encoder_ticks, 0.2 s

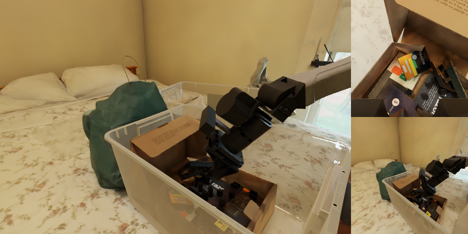R joints 55 125 106 -37 13 14, 325 411 96, 51 31 -80, 59 -81 5, 22. Camera 107 766 449, 67 -61 -42, -67 -74 0
2672,3465,3258,1624,2201,2204,22

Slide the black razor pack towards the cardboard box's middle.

2656,3510,3257,1717,2182,2075,18
